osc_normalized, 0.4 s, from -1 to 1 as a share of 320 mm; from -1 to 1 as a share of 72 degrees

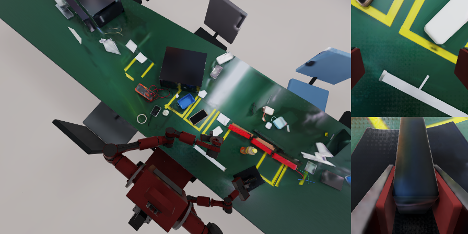R 447 -569 36, 78 -38 -50, -44 -90 0, 24. L 524 -62 188, 18 10 -98, 50 -87 0, 80. Camera 288 94 1472, 15 12 -98, 62 -79 0

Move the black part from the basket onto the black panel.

[0.001, 0.000, -0.012, 0.000, 0.000, 0.000, 1.00, 0.000, 0.000, 0.000, 0.000, 0.000, 0.000, -0.74]
